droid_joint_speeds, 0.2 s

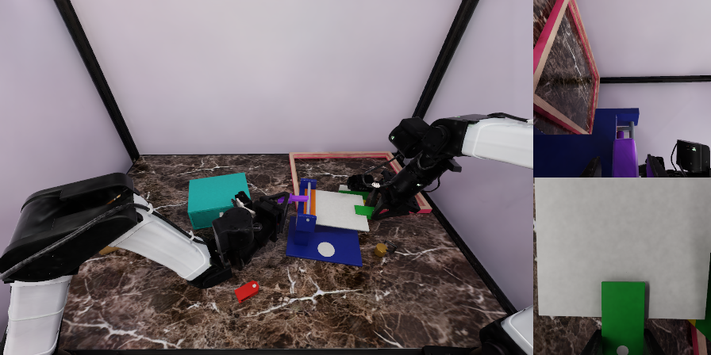R joints 20 91 73 -62 -19 -65, 289 -262 147, 6 36 -93, 99 -14 1, 27. L joints -63 122 55 67 -27 -89, 317 -41 156, 81 -58 0, 1 0 100, 33. Camera -89 1 581, 76 1 -65, 0 -100 -1

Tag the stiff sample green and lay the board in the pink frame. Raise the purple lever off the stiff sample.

[0.00, 0.00, 0.00, 0.00, 0.00, 0.00, 1.00, -0.02, -0.24, 0.13, -0.64, -0.06, 0.48, 0.63]
